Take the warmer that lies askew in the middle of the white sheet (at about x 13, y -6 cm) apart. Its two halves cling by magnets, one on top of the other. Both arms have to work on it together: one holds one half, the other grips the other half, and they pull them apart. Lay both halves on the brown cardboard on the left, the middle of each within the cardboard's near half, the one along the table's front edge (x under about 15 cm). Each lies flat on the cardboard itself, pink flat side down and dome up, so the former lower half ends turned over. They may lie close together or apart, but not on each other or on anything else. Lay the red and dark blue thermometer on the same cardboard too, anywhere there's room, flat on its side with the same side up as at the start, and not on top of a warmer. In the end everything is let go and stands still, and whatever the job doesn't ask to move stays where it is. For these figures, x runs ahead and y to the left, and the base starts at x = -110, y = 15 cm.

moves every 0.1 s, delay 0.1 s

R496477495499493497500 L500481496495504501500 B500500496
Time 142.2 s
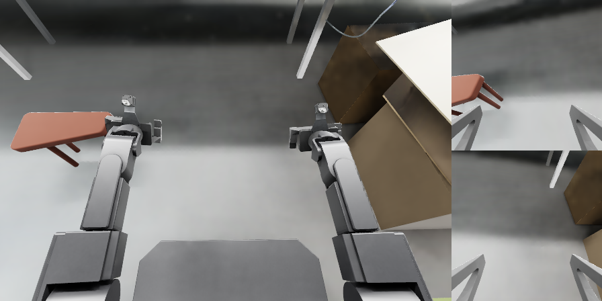C559 R564631346505556583599487503099e575605230 L430625349490551585599516502099e426604230

R490455489497487493500 L498459493491507502500
R494433489501484491500 L494436496494508503500
R492431488501483491500 L492429499494509504500
R490434487500483491500 L496427501495509504500
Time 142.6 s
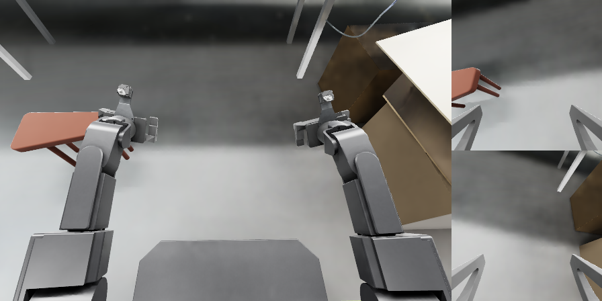C559 R562616342496561579596480521099e582602230 L432616343498567575598516488099e420601232

R488433488501483492500 L494428500495509504500
R490428492503483491500 L495432497494509503500
R490428492502483491500 L492432498494508504500
R490431490501483490500 L493433498494508503500e435442537
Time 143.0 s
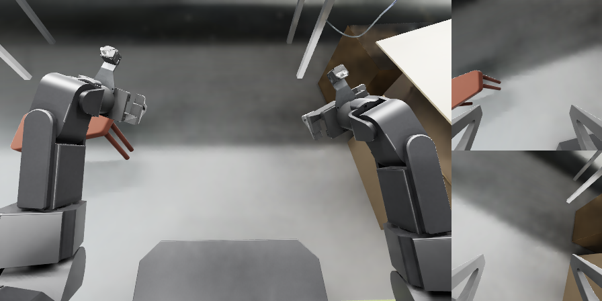C559 R558594335484566573586473544099e594596235 L433594340507578562594516470099e408592244

R490432490502483490500 L494434498494508503500e402401535
R491434489502483490500 L486439492492511512500
R491436489501484490500e544445541 L491440492491511510500
R491436489501484490500e557420540 L500443493491510505500e463395522
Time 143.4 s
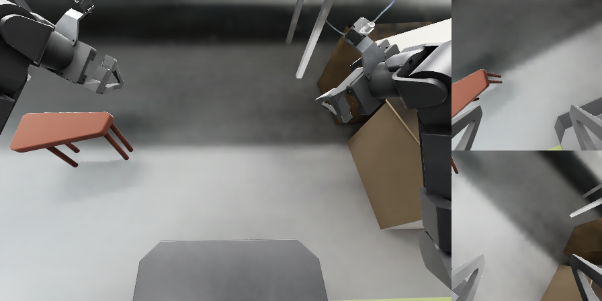C560 R559570335472570566569467564099e613583255 L436571340513586549589511457099e386560259

R496438487501483487500 L495444492491509507500
R497440486500484487500 L489442493491508507500
R492442487499484489500e531405523 L494444493490508505500
R496442487500485488500e523405516 L489445496491506506500
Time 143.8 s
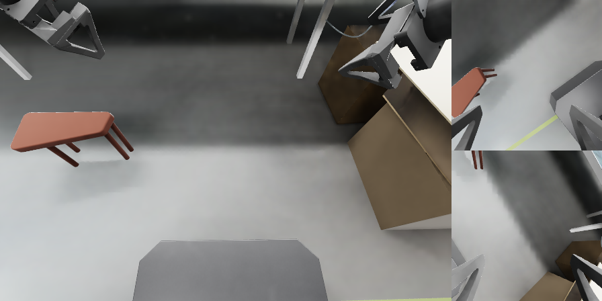C559 R549545325465575556547462580099e624550264 L435549332517594530578506438099e371521263

R499443489500486488500 L487445496491505505500
R497446491498487489500 L488452497491504504500
R498446494498488491500e500422501 L490456499493503504500
R504468499500495494500 L495475502496501503500
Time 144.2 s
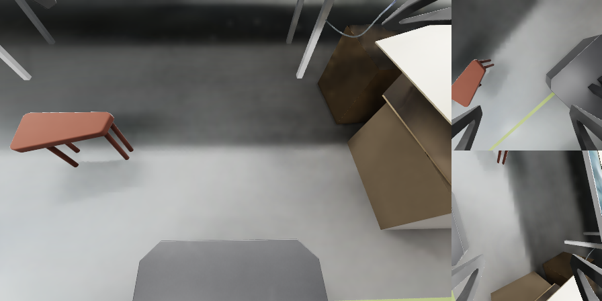C560 R550523322462581545519459589099e635520274 L438530331515598514571499430099e380492263

R509489506501503497500 L496489505
R506507504498503498500 L498500501
R504506502
R504505502
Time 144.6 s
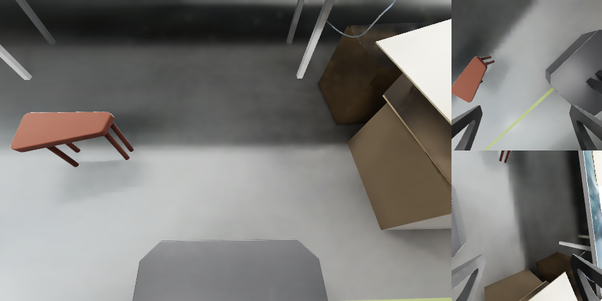C559 R545515317464581546516457589099e629507269 L431524328513598512570500429099e377482260

R503505502
R503504502
R502503501
R502501501
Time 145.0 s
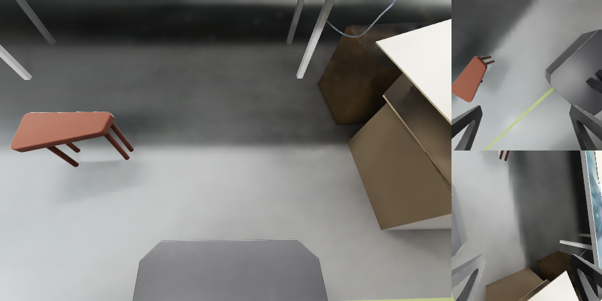C559 R545516318465582546517458589099e629507269 L431524328512598512570500429099e377482260

hold
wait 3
B505500500
B510500500
B515500500
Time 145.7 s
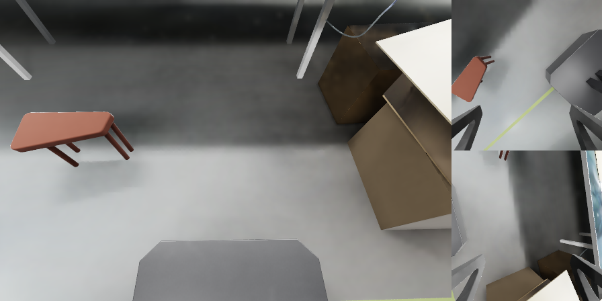C559 R546516318466582546517458589099e629507269 L431524329512598512570500429099e377482260

B519499500
B520499500
B521499500
B520499500
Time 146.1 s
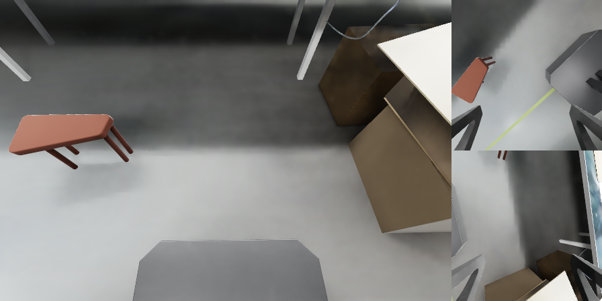C560 R551519319466582546517458589099e634510269 L436527329512598512570500429099e382485261

B520499500
B520499500
B520498500
B521498500
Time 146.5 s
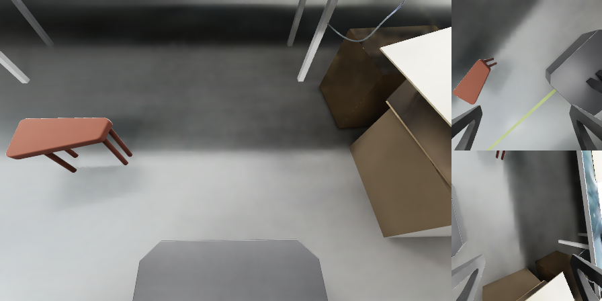C559 R551517322465582545516458589099e635509273 L437526331512598512571500429099e383483262

B521498500
B521498500
B521498500
B521498500
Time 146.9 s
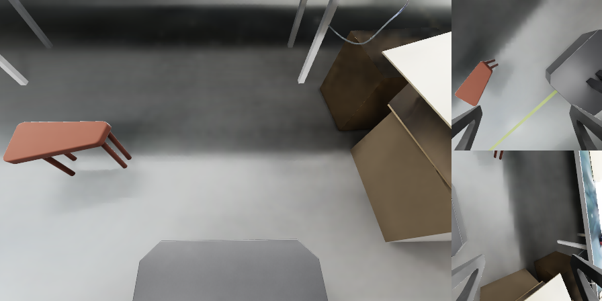C560 R551520321465582545516458589099e635512272 L437529331512598512571500429099e383486262

B520498500
B520498500
B520498500
B520498500
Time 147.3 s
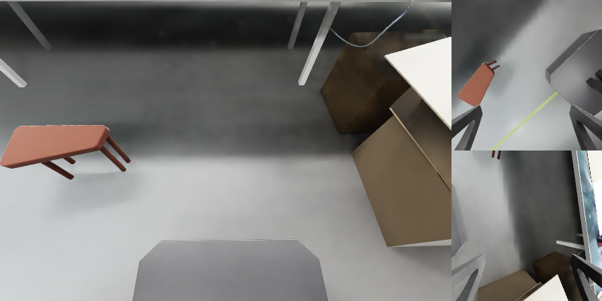C559 R551517322465582545516458589099e635509273 L437526331512598512571500430099e383483262

B521498500
B521498500
B521498500
B521498500
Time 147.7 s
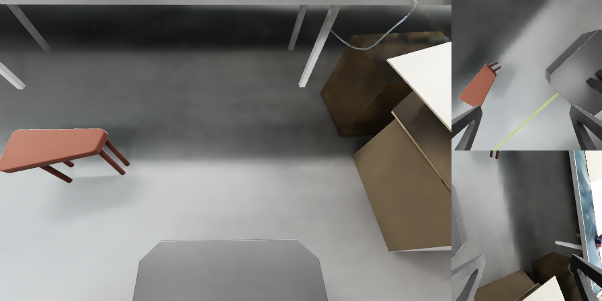C560 R554519318465582546517458589099e638510268 L440527328512598512570500429099e385485259

B521498500
B520497500
B520497500
B520497500
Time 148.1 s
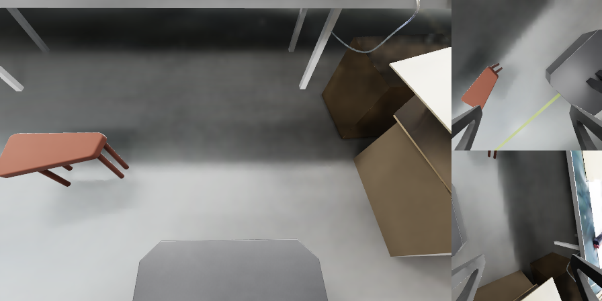C560 R549518321465582545517458589099e632509272 L434526331512598512571500429099e380484262

B520498500
B521498500
B521498500
B521498500
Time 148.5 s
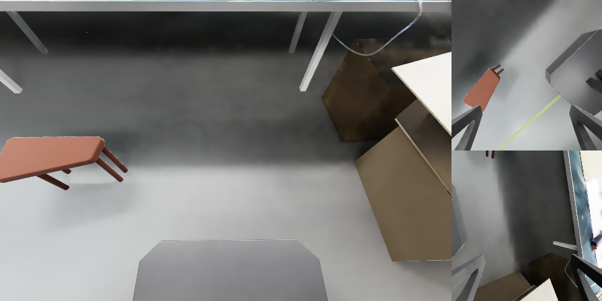C560 R550518316465582545516458589099e633510267 L435527325512598512571500429099e381484257

B521498500
B520498500
B520498500
B520498500
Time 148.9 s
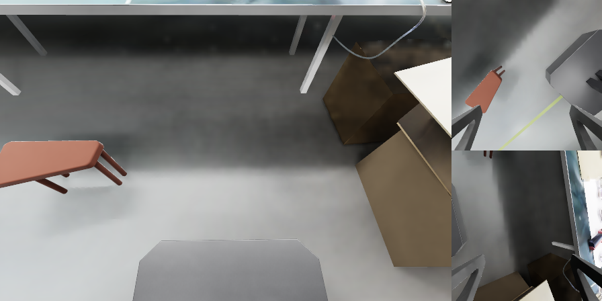C559 R550518321465582545516458589099e634510272 L435527331512598512571500429099e381484262

B521498500
B521498500
B521498500
B521498500
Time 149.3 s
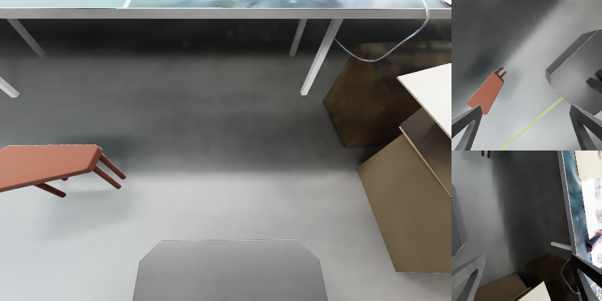C560 R551517324465582545516458589099e635509276 L437526333512598512571500430099e383483264

B520498500
B520498500
B520498500
B520497500
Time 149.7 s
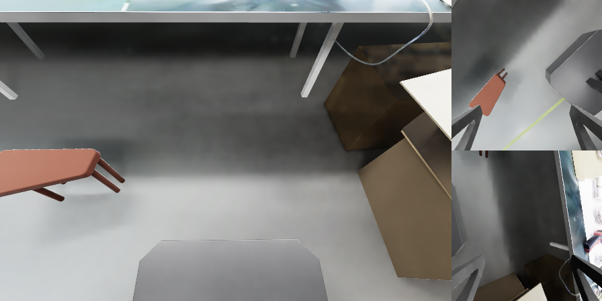C560 R547517320465582545516458589099e631508272 L433525330512598512571500430099e379483261

B521497500
B521497500
B521498500
B521498500
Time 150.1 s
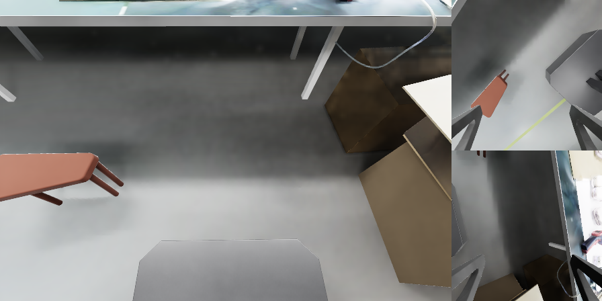C560 R550517323465582545517458589099e634508274 L435525333512598512571500429099e381483264

B520498500
B520498500
B520498500
B520498500
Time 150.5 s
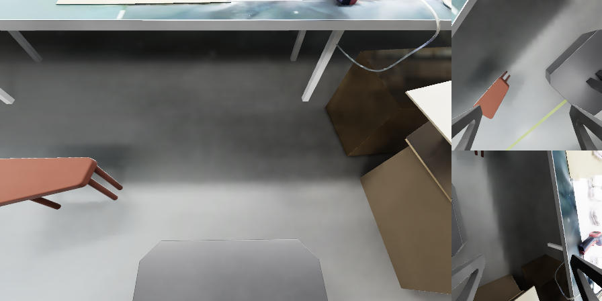C560 R549518321466582546517458589099e632509271 L435526332512598512570500429099e380484263

B521498500
B521498500
B521498500
B521498500
